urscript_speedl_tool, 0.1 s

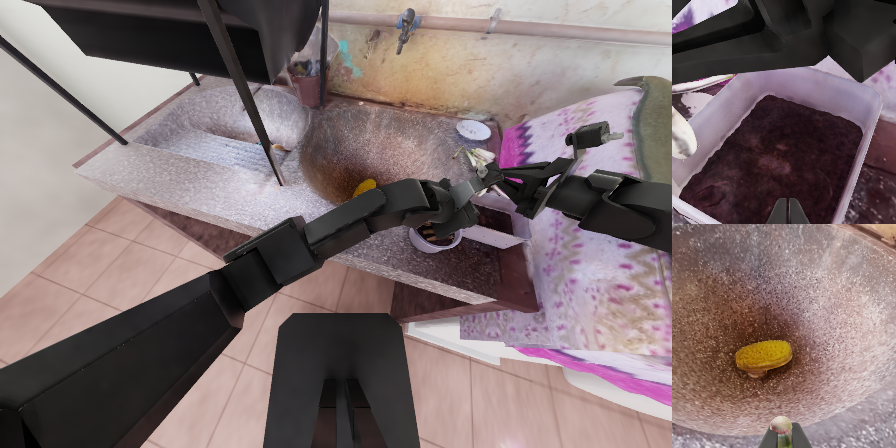R 321 275 272, -52 38 76, 81 -7 58, 5. L 284 325 212, 93 36 9, 10 0 -100, 1. Base. Camera 398, 0 87 50, 100 0 0

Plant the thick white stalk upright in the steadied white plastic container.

speedl(in_tool([-0.017, 0.000, 0.008, 0.01, -0.03, 0.01]), a=5) # right
rq_move(250) # right
speedl(in_tool([0.000, 0.000, 0.000, 0.00, 0.00, 0.00]), a=5) # left
rq_move(251) # left
set_base([0.000, 0.000, 0.00])
